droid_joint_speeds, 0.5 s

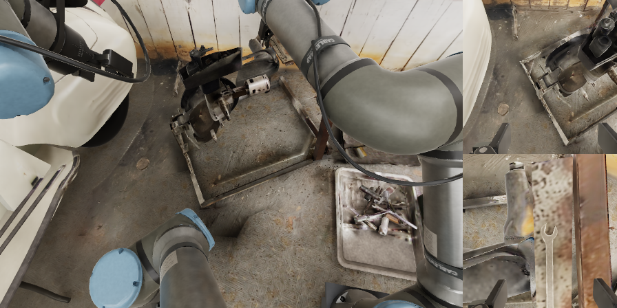R joints -61 -133 -47 -84 90 2, 776 2 418, 12 6 -99, 45 -90 0, 87. L joints -45 -54 -110 -86 72 40, 372 346 603, 46 -1 -89, 3 -100 2, 88. Camera 33 4 944, 48 14 -87, 17 -98 -7

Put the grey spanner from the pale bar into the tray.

[0.00, 0.00, 0.00, 0.00, 0.00, 0.00, 0.05, 0.00, 0.00, 0.00, 0.00, 0.00, 0.00, 0.00]
